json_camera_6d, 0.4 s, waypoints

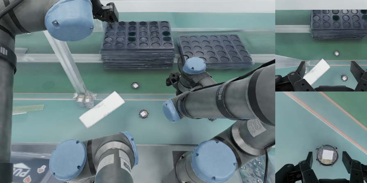R 214 76 873, 1 56 83, 81 -49 32, 60. L -132 -217 560, 2 11 99, 100 0 -2, 87. Camera 795, -1 -56 -83
{"right": {"position": [0.214, 0.076, 0.873], "rotation": [-0.589, -0.667, 0.456, 0.808, -0.494, 0.320], "gripper": 0.060}, "left": {"position": [-0.132, -0.217, 0.560], "rotation": [0.000, -0.994, 0.109, 1.000, -0.003, -0.024], "gripper": 0.087}}

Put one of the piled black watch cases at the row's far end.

{"right": {"position": [0.214, 0.078, 0.874], "rotation": [-0.589, -0.666, 0.457, 0.808, -0.494, 0.320], "gripper": 0.025}, "left": {"position": [-0.132, -0.217, 0.560], "rotation": [0.000, -0.994, 0.109, 1.000, -0.003, -0.024], "gripper": 0.087}}
